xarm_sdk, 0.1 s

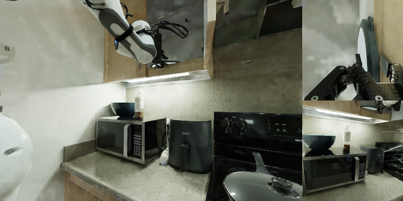R 697 -48 664, 93 -37 0, 0 0 -100, 37. Camera -28 -300 374, 90 44 5, 44 -90 1
arm.set_servo_cartesian([696.8, -48.0, 663.7, -89.9, 0.2, -111.5])
arm.set_gripper_position(359)

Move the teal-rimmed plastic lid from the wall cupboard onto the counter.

arm.set_servo_cartesian([696.9, -47.8, 663.8, -89.9, 0.2, -111.6])
arm.set_gripper_position(315)
